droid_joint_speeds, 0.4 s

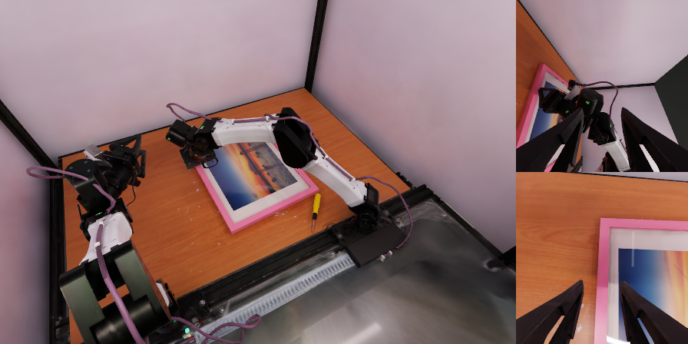R joints 47 144 125 -44 24 37, 455 77 66, 59 2 -81, 6 -100 2, 46. L joints 7 65 31 34 46 -84, 348 226 283, 78 -63 0, -6 -8 100, 48. Camera -250 178 782, 59 -29 -76, -44 -90 0

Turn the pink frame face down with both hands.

[0.00, 0.00, -0.16, 0.17, 0.01, 0.00, 0.47, 0.00, 0.00, 0.00, 0.00, 0.00, 0.00, 0.46]
